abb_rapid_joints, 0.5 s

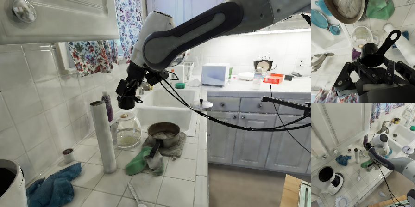R joints -13 7 26 -107 1 146 -5, 702 152 249, 51 16 -85, -28 96 1, 76. Camera 160 547 469, 64 -68 -36, -74 -67 -6
MoveAbsJ [-13.1,7.0,25.6,-107.2,0.6,145.8,-4.8], vmax, fine, tool0;
g_MoveTo 76.5;

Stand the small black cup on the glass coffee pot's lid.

MoveAbsJ [-13.0,15.1,24.6,-98.9,-1.9,144.5,-7.8], vmax, fine, tool0;
g_MoveTo 36.5;
